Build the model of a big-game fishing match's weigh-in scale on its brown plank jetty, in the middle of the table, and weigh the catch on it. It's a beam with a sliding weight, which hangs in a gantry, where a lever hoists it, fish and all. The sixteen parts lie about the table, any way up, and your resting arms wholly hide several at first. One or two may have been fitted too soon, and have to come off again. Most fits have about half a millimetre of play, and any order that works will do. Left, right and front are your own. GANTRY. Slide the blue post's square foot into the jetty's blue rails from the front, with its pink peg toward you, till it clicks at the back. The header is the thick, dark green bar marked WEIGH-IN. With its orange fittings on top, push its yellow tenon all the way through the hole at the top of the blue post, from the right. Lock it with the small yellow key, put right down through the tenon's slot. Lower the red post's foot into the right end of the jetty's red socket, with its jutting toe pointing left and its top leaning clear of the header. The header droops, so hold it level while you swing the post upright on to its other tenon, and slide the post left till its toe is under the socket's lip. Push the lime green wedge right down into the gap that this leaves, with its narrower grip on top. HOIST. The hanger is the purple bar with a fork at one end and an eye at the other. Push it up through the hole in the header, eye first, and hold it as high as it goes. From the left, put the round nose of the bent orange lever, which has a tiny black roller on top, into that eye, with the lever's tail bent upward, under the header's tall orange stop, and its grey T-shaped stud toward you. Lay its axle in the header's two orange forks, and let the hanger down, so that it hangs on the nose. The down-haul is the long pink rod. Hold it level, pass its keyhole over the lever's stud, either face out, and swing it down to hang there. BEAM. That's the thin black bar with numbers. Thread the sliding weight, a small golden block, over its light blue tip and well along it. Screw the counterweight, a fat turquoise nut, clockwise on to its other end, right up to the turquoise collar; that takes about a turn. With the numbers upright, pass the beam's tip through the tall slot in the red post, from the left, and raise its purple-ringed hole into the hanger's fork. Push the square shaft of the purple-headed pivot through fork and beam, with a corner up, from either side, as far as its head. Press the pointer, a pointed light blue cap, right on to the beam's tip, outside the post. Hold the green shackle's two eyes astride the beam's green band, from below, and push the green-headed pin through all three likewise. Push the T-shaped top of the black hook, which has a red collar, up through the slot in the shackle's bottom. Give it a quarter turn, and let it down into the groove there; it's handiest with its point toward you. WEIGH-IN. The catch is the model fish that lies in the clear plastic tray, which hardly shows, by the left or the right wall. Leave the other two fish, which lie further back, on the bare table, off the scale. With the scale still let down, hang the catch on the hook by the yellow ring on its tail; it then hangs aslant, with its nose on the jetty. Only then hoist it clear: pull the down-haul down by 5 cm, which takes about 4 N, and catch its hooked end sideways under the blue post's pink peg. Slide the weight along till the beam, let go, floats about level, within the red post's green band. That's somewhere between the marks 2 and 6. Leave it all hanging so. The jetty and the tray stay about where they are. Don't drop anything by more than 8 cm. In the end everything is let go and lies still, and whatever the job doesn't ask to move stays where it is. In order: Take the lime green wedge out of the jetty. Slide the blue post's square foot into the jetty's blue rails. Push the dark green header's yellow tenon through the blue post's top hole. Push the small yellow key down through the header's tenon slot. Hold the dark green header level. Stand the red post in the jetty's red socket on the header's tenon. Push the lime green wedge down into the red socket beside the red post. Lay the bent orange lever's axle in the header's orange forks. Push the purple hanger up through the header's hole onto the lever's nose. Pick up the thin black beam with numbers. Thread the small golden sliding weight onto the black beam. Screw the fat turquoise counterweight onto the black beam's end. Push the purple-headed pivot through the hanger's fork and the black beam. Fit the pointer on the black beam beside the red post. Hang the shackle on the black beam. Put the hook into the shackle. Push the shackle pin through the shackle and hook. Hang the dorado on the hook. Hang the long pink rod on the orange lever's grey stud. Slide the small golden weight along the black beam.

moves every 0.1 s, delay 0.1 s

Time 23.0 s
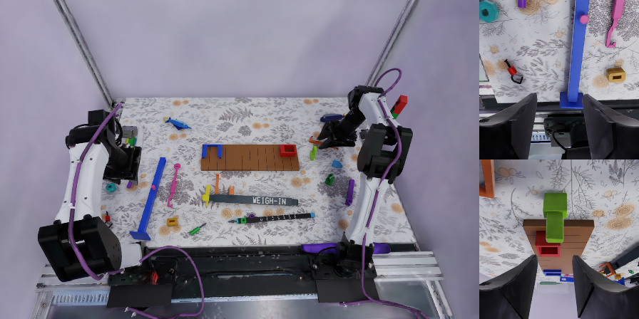C555 R581701410473596499501499400038 L421683355498597525600503496049

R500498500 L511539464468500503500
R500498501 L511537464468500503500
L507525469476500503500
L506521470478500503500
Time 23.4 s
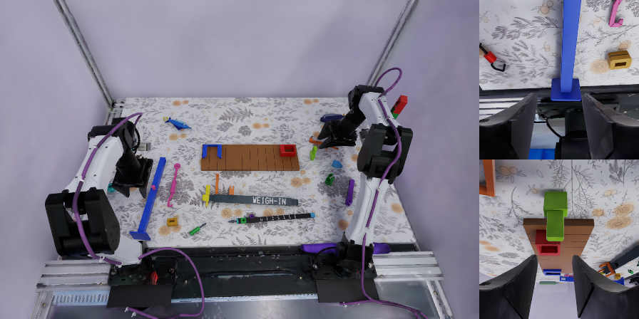C555 R581701410473596499501499400038 L425695350498600501600502494049

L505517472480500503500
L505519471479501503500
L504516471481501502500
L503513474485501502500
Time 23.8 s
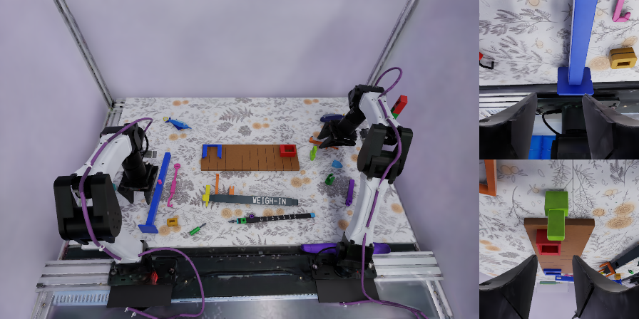C555 R581701410473596499501500400038 L426700348498599488600502494049

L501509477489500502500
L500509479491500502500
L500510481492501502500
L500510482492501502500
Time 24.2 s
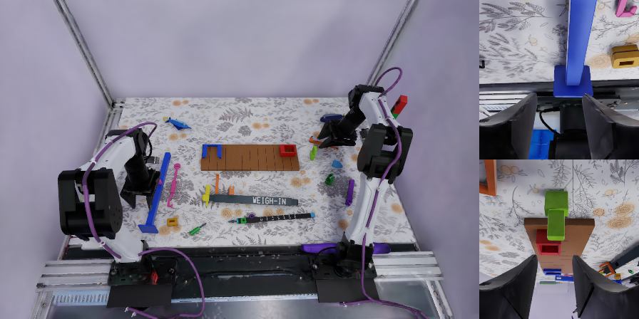C555 R581701410473596499501500400038 L427703345498599485600502494049

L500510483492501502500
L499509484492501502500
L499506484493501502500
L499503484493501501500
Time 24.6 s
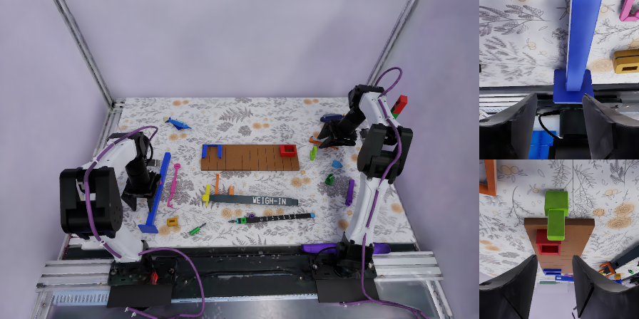C555 R581701410473596499501500400038 L427706345497599484600502494049

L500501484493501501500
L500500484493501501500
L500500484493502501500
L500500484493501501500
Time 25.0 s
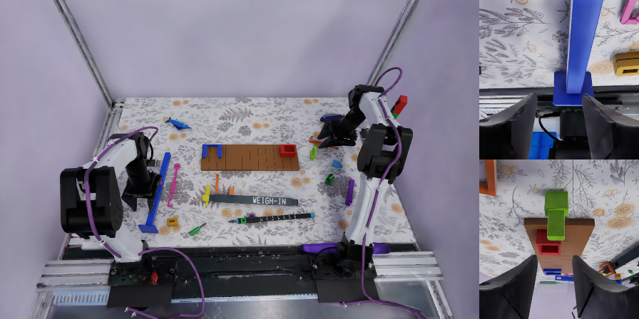C555 R581701410473596499501500400038 L427706345497599484600502494049

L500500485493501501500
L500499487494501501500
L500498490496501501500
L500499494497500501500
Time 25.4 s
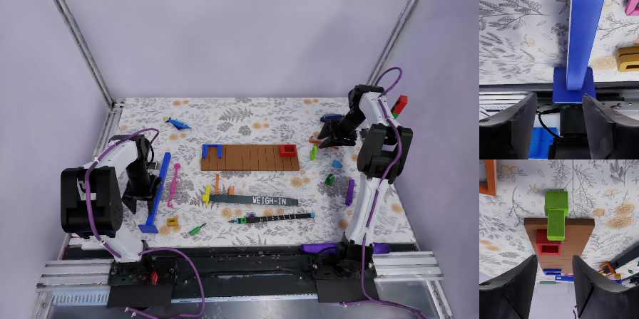C555 R581701410473596499501500400038 L427706342496598480600502493049

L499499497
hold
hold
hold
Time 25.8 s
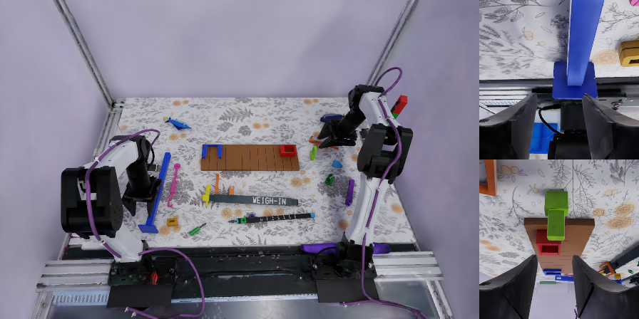C555 R581701410473596499501500400038 L427706341496597478600503493049

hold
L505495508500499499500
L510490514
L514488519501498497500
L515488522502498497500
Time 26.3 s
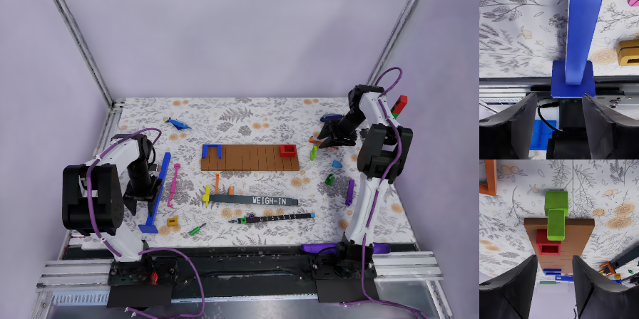C555 R581701410473596499501500400038 L428705343495597476600503493049

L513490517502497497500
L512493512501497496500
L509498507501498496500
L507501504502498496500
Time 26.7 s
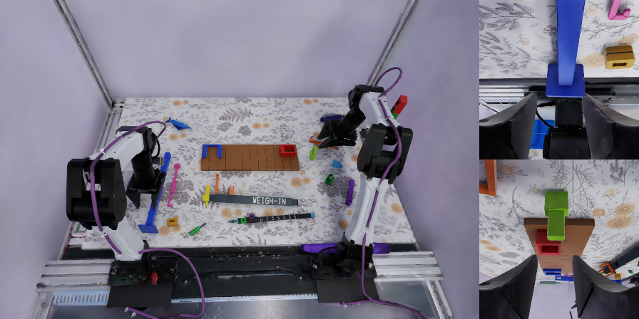C555 R581701410473596499501500400038 L430703346496597477600503494049

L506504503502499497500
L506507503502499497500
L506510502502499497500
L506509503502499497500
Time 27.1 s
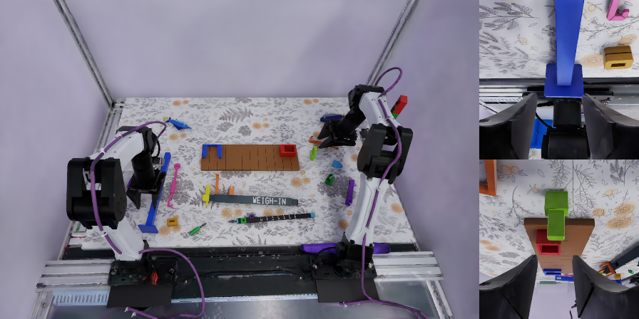C555 R581701410473596499501500400038 L430704346496597476600503495049

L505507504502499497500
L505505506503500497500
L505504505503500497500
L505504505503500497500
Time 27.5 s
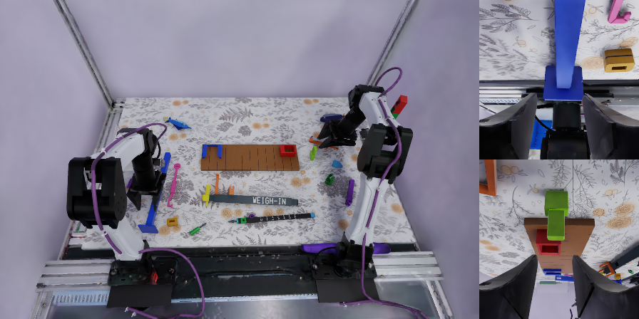C555 R581701410473596499501500400038 L430705346496597476600503495049

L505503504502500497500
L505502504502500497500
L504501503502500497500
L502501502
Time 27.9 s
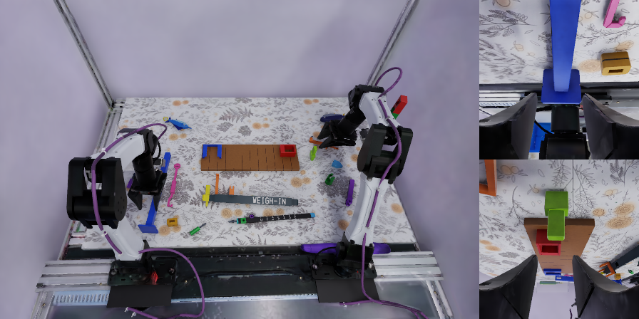C555 R581701410473596499501500400038 L431706347498597478600501495049

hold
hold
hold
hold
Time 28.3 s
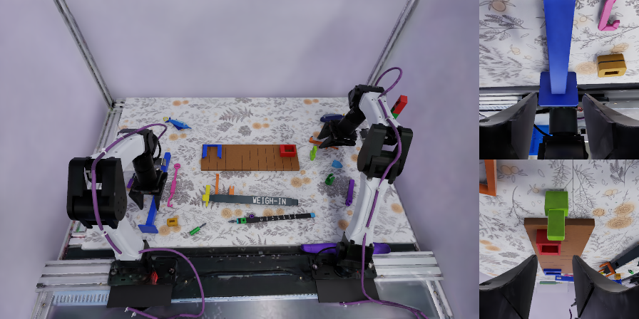C555 R581701410473596499501500400038 L432706347499598478600500496049

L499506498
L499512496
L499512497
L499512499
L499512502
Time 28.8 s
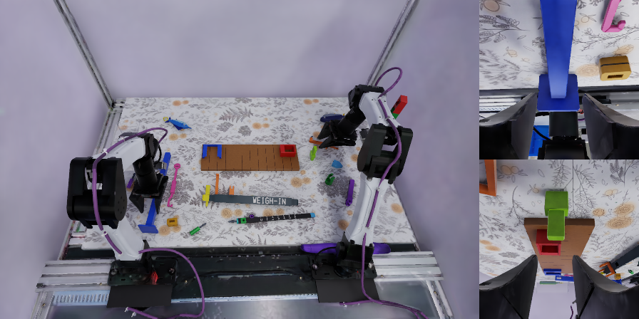C555 R581701410473596499501500400038 L432709345499597477600500495049

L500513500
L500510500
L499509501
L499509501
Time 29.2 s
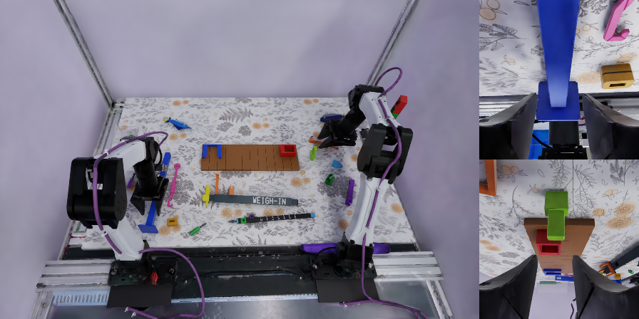C555 R581701410473596499501500400038 L432712345499598479600500495049

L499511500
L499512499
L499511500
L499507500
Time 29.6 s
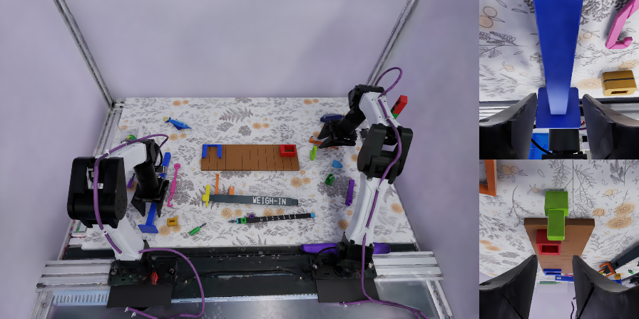C555 R581701410473596499501500400038 L432715344499598479600500495049

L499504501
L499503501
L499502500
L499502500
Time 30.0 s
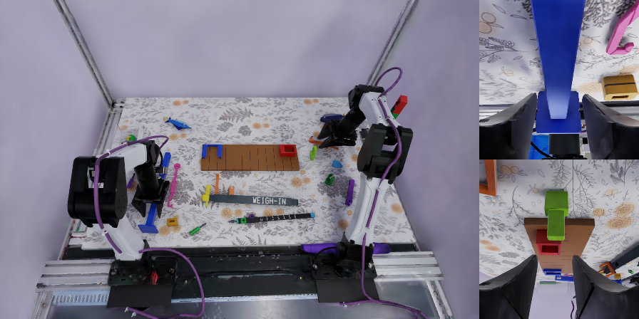C555 R581701410473596499501500400038 L432716345499598479600500495049

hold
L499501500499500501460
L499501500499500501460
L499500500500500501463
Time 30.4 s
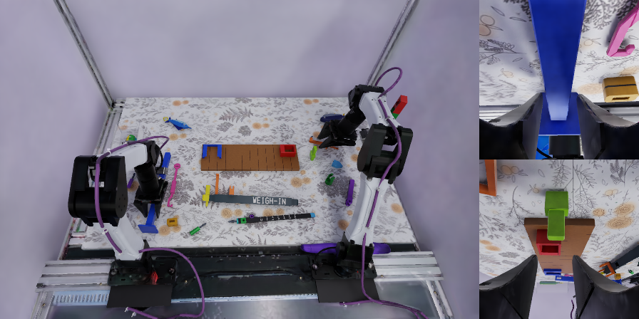C555 R581701410473596499501500400038 L431716344499598478600500495020

L500500500500500501481
L499500500500500501481
L499500500500500501481
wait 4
L499486500502500500490
L500473501503499499490
L500467502511498497490
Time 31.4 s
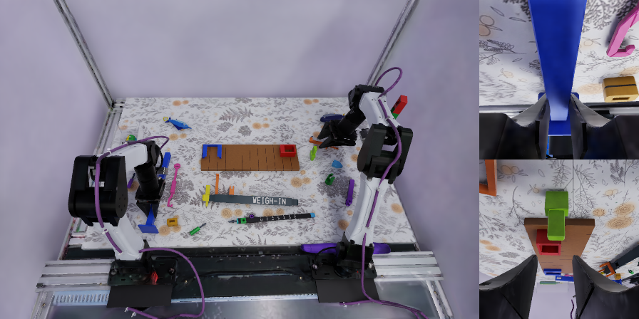C555 R581701410473596499501500400038 L432716344499598478600500495020

L500463504519496495490
L500466506525495493490
L500473503526495492490
L501481502525496492490
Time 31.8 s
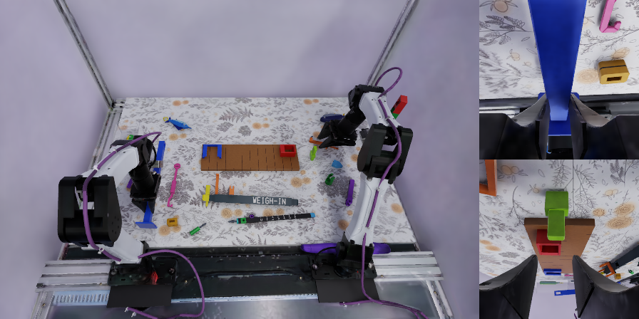C555 R581701410473596499501500400038 L431706344502600498600498498020

L503484506526497492490
L503483511529498492490
L503482515531499493490
L502482517532500494490
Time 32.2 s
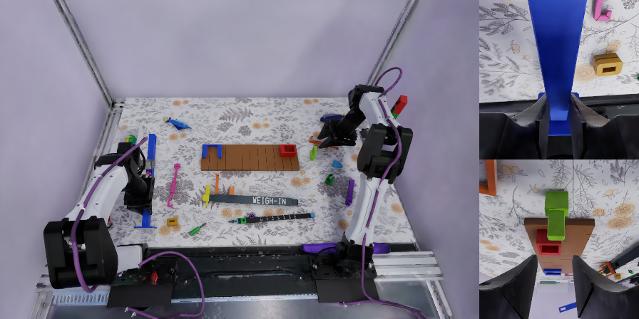C555 R581701410473596499501500400038 L431703342507598520600493501020

L502481519533501496490
L502480521533501498490
L501478524534502499490
L501475527534502500490
